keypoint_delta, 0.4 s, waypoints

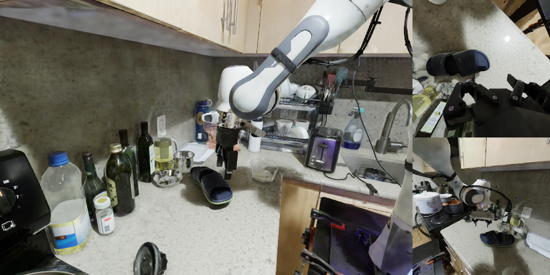R 67 337 614, -5 100 -2, 22 -1 -97, 88. Camera 490, 1 32 95, 100 -3 0

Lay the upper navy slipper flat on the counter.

R481533569487498501530504516
